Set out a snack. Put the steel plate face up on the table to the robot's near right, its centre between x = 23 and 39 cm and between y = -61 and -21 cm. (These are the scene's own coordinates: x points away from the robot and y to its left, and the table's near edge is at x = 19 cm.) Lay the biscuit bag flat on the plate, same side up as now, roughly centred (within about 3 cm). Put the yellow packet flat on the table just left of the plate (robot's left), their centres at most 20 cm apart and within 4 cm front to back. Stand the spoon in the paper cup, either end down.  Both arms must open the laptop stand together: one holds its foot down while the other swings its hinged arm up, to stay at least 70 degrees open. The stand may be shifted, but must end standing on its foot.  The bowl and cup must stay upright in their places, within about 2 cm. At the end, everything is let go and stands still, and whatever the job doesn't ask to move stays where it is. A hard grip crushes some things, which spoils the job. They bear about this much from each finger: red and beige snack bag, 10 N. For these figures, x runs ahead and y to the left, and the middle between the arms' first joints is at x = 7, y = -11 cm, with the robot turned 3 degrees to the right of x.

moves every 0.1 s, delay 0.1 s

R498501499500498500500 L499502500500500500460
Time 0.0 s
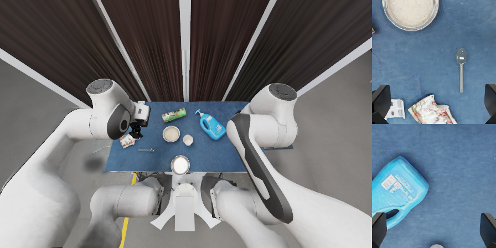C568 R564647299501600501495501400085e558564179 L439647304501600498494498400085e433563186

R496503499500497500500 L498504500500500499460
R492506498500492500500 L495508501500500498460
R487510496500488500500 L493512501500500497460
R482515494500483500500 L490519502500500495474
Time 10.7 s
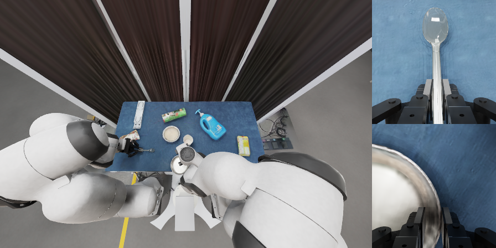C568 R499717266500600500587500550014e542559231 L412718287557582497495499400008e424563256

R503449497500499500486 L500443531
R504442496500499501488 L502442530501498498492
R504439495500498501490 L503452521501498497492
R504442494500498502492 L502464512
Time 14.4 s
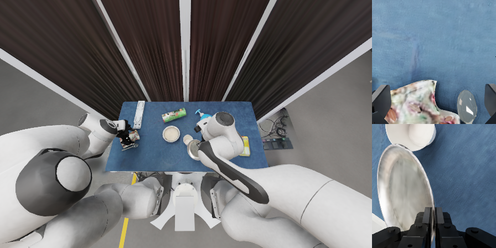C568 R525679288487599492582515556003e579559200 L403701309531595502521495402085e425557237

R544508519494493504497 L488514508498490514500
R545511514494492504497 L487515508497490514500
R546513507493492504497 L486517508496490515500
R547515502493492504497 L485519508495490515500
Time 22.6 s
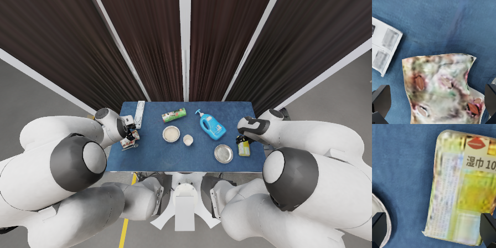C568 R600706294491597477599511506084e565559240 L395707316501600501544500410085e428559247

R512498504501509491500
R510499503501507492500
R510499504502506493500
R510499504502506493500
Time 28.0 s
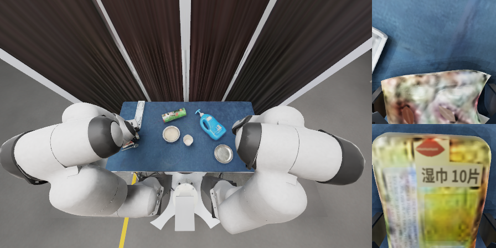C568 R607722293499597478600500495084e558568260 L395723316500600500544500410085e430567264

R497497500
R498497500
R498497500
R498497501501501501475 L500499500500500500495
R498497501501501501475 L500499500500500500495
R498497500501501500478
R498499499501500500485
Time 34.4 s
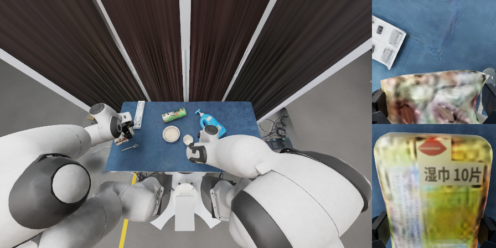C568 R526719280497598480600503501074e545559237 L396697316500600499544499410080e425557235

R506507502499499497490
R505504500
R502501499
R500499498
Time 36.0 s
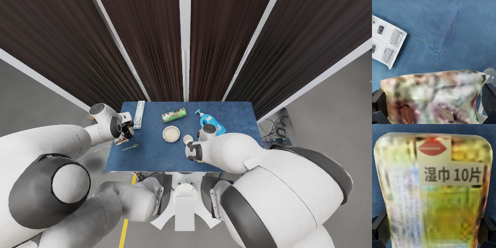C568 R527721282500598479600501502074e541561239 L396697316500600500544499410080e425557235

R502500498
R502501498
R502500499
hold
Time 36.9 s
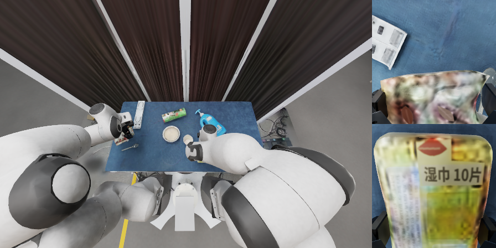C568 R527721281499598479600501502074e542560238 L396697316500600500544499410080e425557235

R501497501500500500511 L514496498501506500500
R501493502 L519494497500508500500
R502484504 L527490495500511500500
R501476504 L533486494501514500500
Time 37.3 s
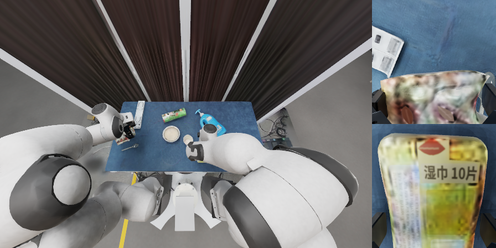C568 R528720282500598479600501503085e543560238 L399698316500600500540499408080e426557234

R504469504498505501500 L541483491501517500500
R506465504496508502500 L546480489500519499500
R516466504493512504500 L549479488500520499500
R524469506491515505500 L550478488499521500500
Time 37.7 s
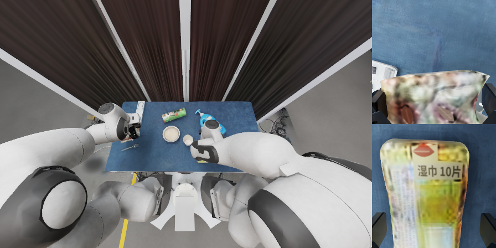C568 R530712284499597477600501501085e555557234 L410695316500600500525500403080e426556229

R532473509490517504500 L549479487500521500500
R537476512489518503500 L548480487499521501500
R539478514489518503500 L547481487499522501500
R541479515488517502500 L546482486499522501500
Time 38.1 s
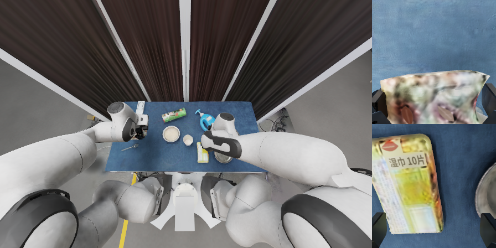C568 R539704285488594468598507483085e567556229 L425690314501600500505500400080e426556221

R541480515488517503500 L546483487500522501500
R540480515488517503500 L545484486500521501500
R539481516488517504500 L546486486500521501500
R539483517487517504500 L546488485499521501500
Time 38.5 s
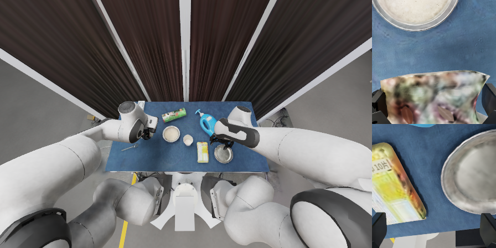C568 R552698287477589461593509465085e571557228 L439687312501600501484501401080e425556217

R541487518487517503460 L547489485499521501500
R545492519486517501460 L547490485499520501500
R548497520485516500460 L548491485499520500500
R549500520485515500460 L548491485499520500500
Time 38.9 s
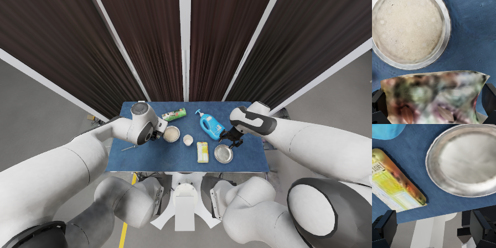C568 R562691289460581458584513447060e570557231 L453685310500600501463501407080e425556216

R551503520484514499460 L548491486498520500500
R551505520484514499460 L547490487498520500500
R546506520485513499474 L547489489498520500500
R541507519486511500488 L547489490499520500500
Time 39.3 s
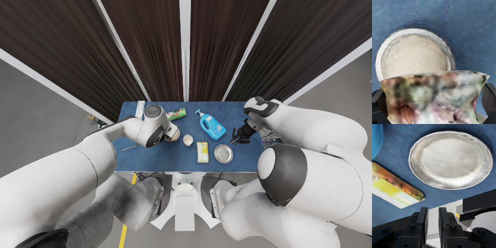C568 R576688292448574457572510431006e562560244 L468684306501600501445501417080e425556217

R530508517488508499500 L548490491499520501500
R521509516490505499500 L548492492498520502500
R510509514493502499500 L548494492498520502500
R503509513495500499499 L548496493498520502500
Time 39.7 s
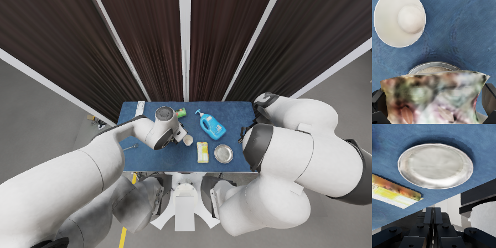C568 R586688294443569456564504423001e560566256 L482682303502600502429503430080e426556217

R499509512496499499499 L548499493498519503500
R498509511497498499499 L549501493498519503500
R498509511497499499499 L550503493498520503500
R499509510497499499499 L550504493498520503500
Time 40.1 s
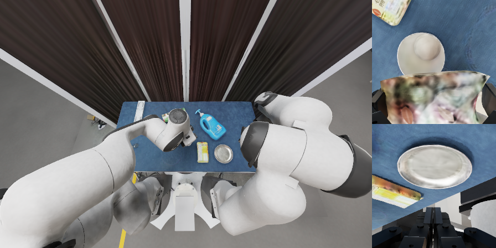C568 R587688295442568455564503423001e559567258 L495680299503600503416504446080e429555220

R500509508497499498499 L550505493498520503500
R502510503497499498499 L551505493499520503500
R503509499497499498499 L551505493499520503500
R503506497 L552505492499519502500
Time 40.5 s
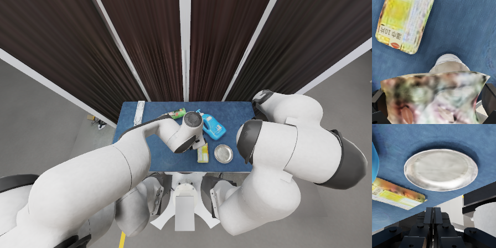C568 R586689298443568454564502423001e558569261 L509681296502600502406503465080e436555225

R502503497 L551506491499519502500
L550508490500519502500
R499497500 L548511488500520502500
R499496501 L547513486500520502500
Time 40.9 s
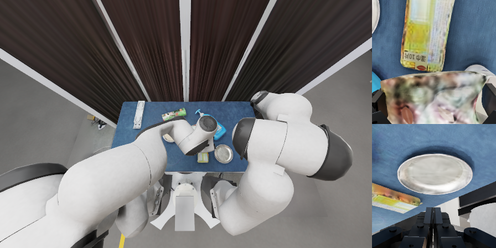C568 R587691297444568452565499424001e556571264 L522682291502600502401502484080e443556228

R499496500 L545517483500520501500
R498496500 L544519481500520501500
R498496500 L542521479501519501500
R498497500 L541523478501519501500
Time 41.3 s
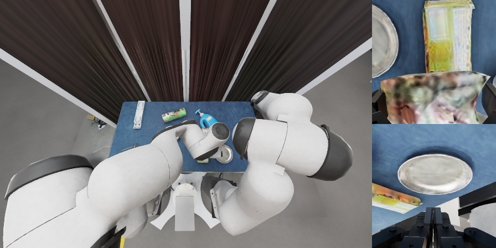C568 R587691297444568452565500424001e557571264 L534686285502600503400502505080e450557231

R498497500 L541523477501520501500
R498497499 L540524477501520501500
R498498499 L540524478501520502500
R498499498 L540524478502520502500
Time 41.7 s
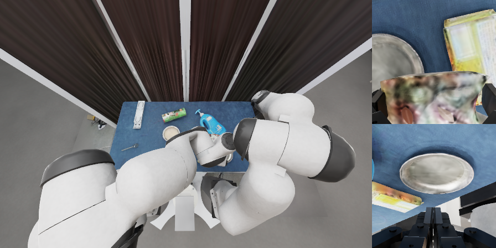C568 R587690297444568453565501424001e557570263 L544692276503600502403502525080e458559234

R499501497 L539526481502519502500
R499502497 L537527484503517501500
R497504495 L534530489503514501500
R495505494 L531532493503512501500
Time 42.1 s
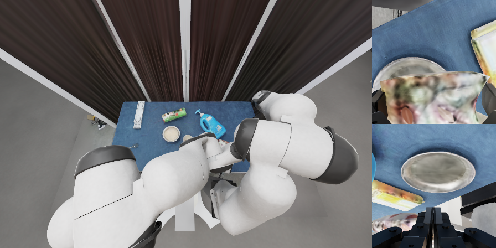C568 R586690297443568453565501424001e557570263 L553698268503600502409502541080e466562236

R489509490 L527534498503509502500
R484513487 L525535501502507502500
R477519483 L521534504502505501500
R471522480 L519533506502503501500
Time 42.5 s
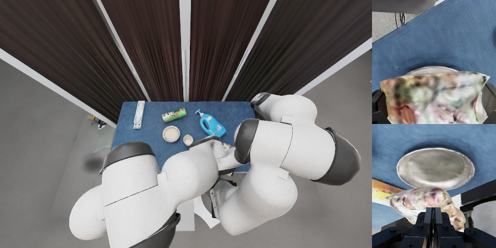C568 R584692294442567453564501423001e557569262 L559707265503600502412502548080e474567239

R468524479 L515529507503502501500
R469523480 L512525507503502501500
R477517486 L509517507503502501500
R481515489 L508513506503501501500
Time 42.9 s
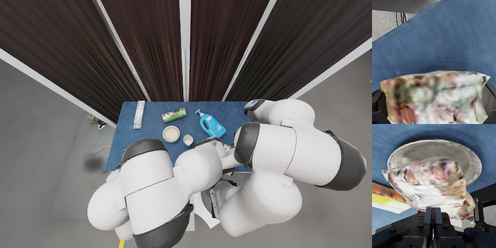C568 R577698287443566452565501424001e556568259 L562715265503600501413502550080e480572242

R484513492 L507509506504501501500
R485512494 L506508507504501501500
R488510496 L506507506504501501500
R489509497 L505507506503500501500
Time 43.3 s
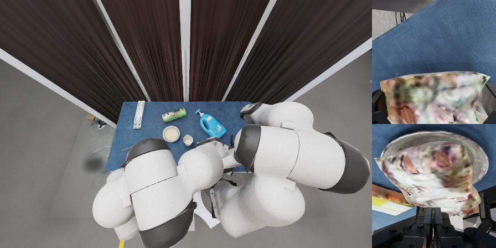C568 R572701283443566452565502424001e556567258 L562717265503600501414502550080e482573242

R490508498 L505506506503500501500
R491509499 L505506506503500501500
R491509499 L506506506503500501500
R492508500 L506505506503500501500
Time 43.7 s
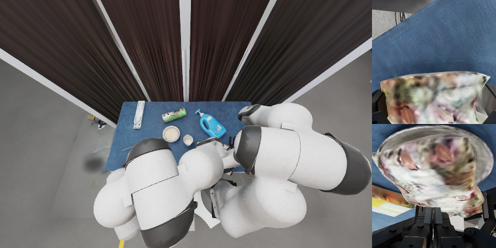C568 R570703281442566452565502424001e555566257 L562718265503600501414502550080e482573242

R493508499 L506505506503500501500
R493507499 L506505506503500501500
R494506501 L505504506503500501500
R495505502 L505504504
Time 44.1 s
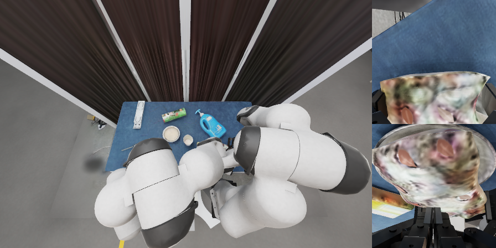C568 R568704280442566452565502424001e555566257 L562718266503600502414502551080e483574243

R497504503 L504503502
R498504504 L502502500
R498504504
R498504504
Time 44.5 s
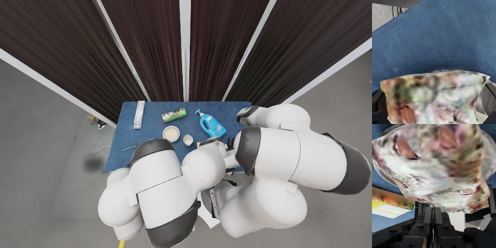C568 R568704280443567452565502424001e555566257 L564719267502600504414500550080e484575242

R498503503 L498499501
R498502502 L498499501
L498499500
hold
